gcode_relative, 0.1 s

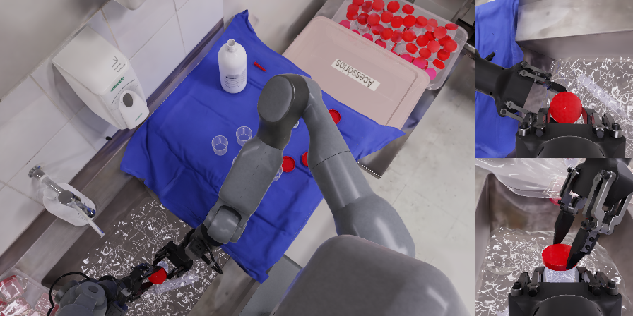R 391 79 285, 31 65 -70, 94 -9 34, 46. L 385 91 318, -14 -47 -87, -10 88 -46, 51. Camera 148 26 1498, 21 -28 -94, -80 -60 0

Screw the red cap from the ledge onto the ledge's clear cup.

T1 G91 G1 X-0.6 Y1.2 Z0.7 A0.0 B0.0 C0.0 S43.7
T2 G91 G1 X-0.2 Y0.0 Z-0.4 A1.2 B-1.7 C-4.0 S9.9
